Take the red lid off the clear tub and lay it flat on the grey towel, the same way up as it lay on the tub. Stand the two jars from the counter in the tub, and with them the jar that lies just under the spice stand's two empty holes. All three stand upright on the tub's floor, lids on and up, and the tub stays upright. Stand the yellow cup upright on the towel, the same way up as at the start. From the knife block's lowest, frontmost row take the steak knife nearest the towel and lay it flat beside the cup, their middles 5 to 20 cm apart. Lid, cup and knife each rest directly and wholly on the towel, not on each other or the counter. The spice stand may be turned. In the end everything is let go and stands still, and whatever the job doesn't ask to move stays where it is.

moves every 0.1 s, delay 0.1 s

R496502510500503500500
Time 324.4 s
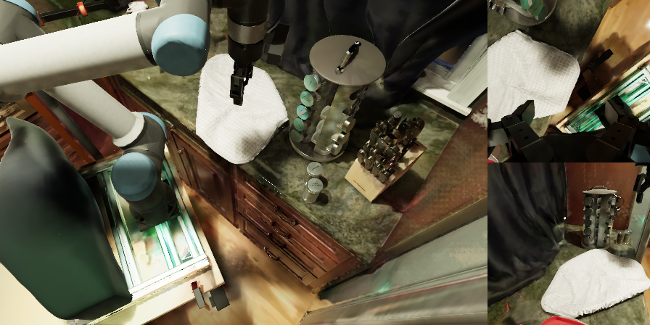C560 R499633378495600501475499403085

R493504520500507500500
R485509539500514500500
R480513551499519500500
R475517563499524500493
R474518567499526501493
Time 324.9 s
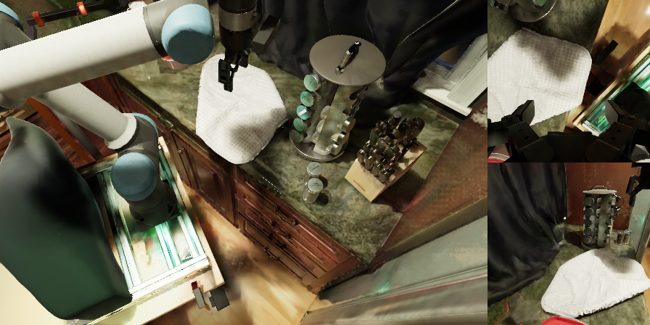C560 R492636396497600501454499411085

R473519568500528501490
R473519569499529501500
R473519568499529500493
R473519569499529500500
R473518568499530500493
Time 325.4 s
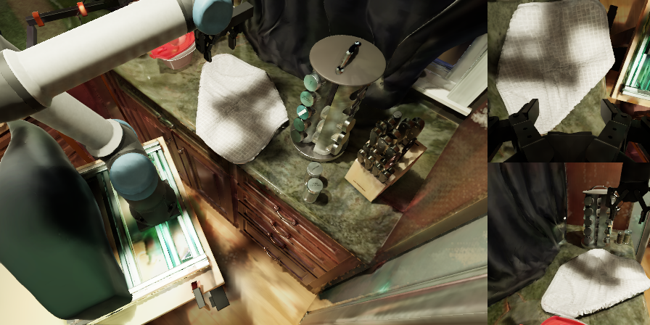C560 R480644427498600502419499441071

R473517569499530500500
R473517568499530500494
R474517569499530500500
R474517568499530500494
R474517569499530500500
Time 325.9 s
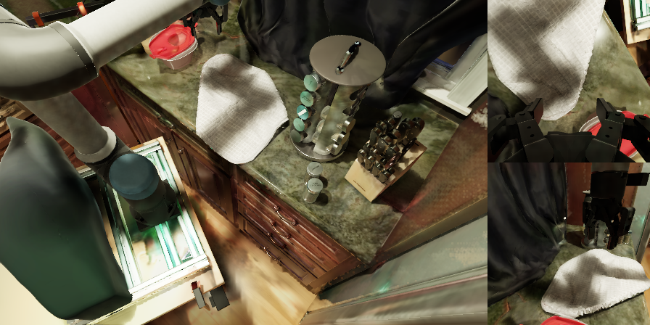C560 R467651459499600502401499486065

R474517568499529500493
R474518569499529500500
R474518568498528500493
R473518568498528500500
R475517563499525500494
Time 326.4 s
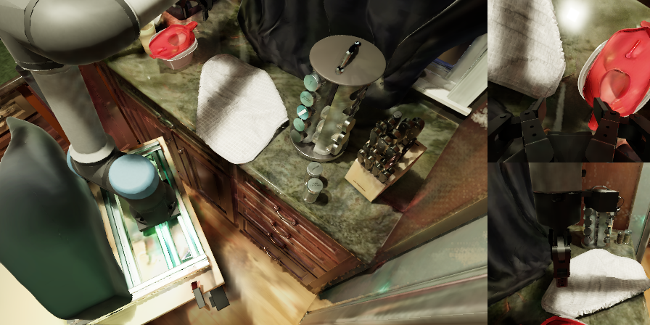C560 R456657487500600501404499528056

R477516559499523500500
R483513543499516500500
R488510531499511500500
R494506513499505500500
R497504505
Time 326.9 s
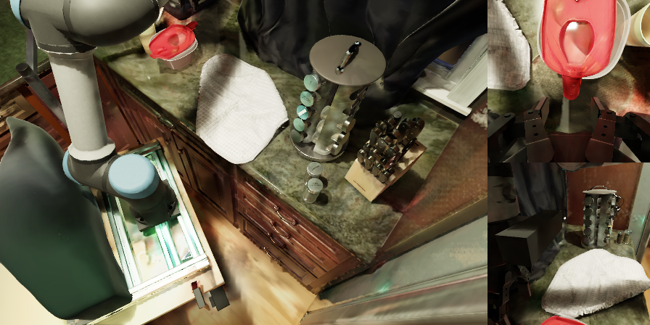C560 R448662509500600501415500553052

R499503499
R500503499
R500503499
R500503499
R500503500
R500502500
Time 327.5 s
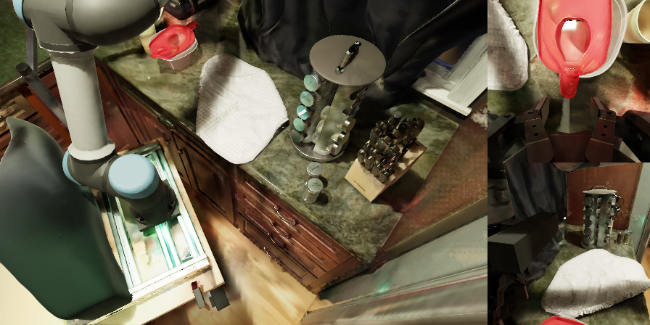C560 R447662510500600500416500555052

hold
hold
hold
R500509499
R500518499
R500532498500502500500
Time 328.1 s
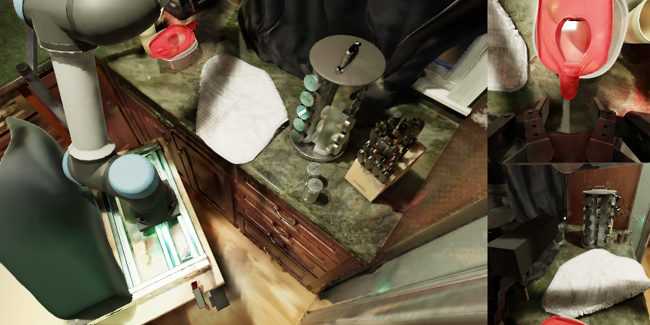C560 R447664509500600500416500555052

R500539499
R500538499
R500532499
R500523499
R500519499
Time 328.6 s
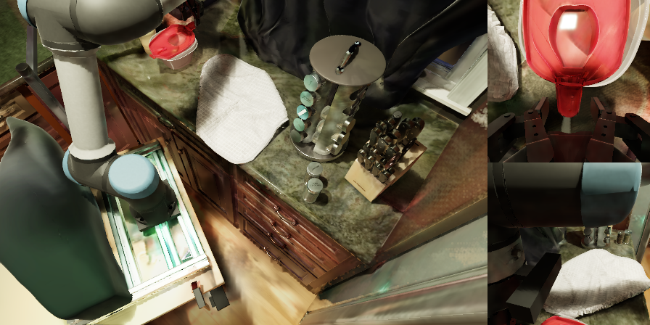C560 R447679509500600500417500556052

R501511500500500500460
R501506500500500500460
R500502500500500500460
R500501499500501500463
R500501499500501500469
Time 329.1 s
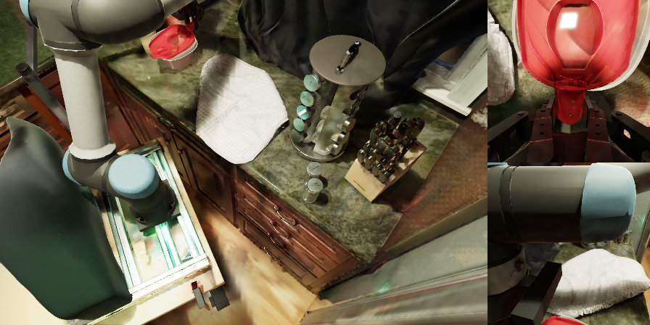C560 R447682509500600500417500556031

R500501499500500500469
R500501499500500500469
hold
hold
hold
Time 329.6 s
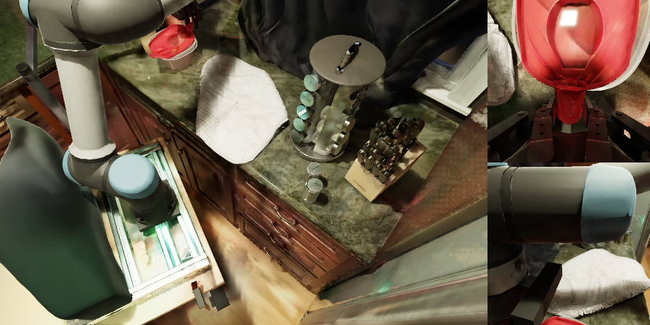C560 R447682509500600500417500556031

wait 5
R500493499500499500490
R500484499
R503476498500490500490
R507472496500483500490
R519478487500474500490
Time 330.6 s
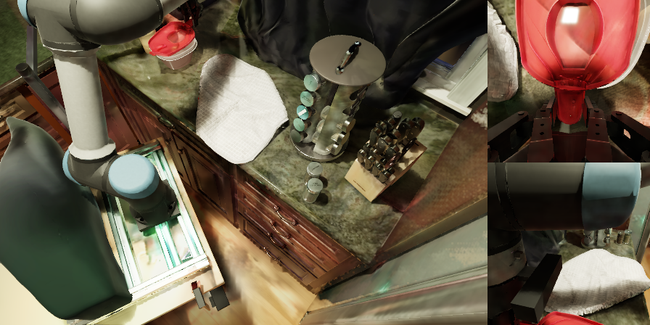C560 R448677508500600499412500547031

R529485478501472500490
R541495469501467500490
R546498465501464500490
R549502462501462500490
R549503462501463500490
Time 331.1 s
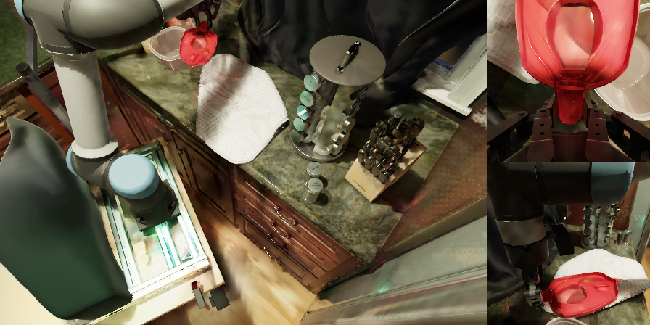C560 R463675497500600499400500502028

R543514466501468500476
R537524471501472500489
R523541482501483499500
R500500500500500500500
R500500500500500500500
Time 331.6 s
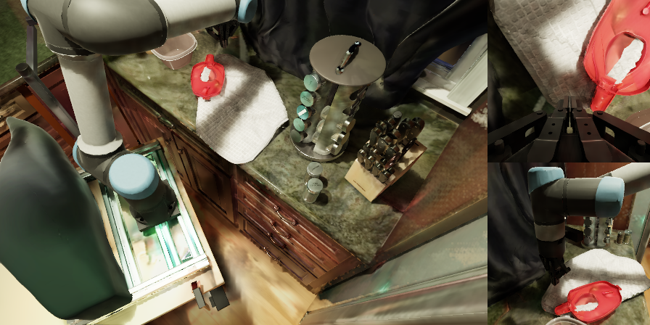C560 R479685484500600500408500460001

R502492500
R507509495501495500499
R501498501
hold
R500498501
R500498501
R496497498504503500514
